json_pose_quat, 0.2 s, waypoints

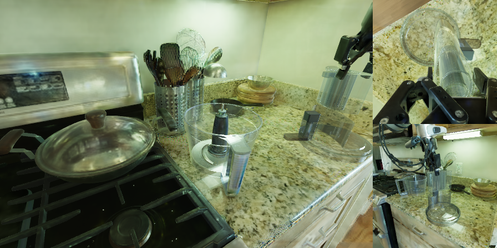R 425 -113 240, 15 -9 -98, 43 90 -2, 64. Camera 195 503 346, 79 -41 -45, -46 -89 0
{"arm": {"position": [0.425, -0.113, 0.240], "rotation": [0.085, 0.217, 0.972, -0.029], "gripper": 0.064}}

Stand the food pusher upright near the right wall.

{"arm": {"position": [0.428, -0.109, 0.239], "rotation": [0.084, 0.211, 0.973, -0.022], "gripper": 0.024}}
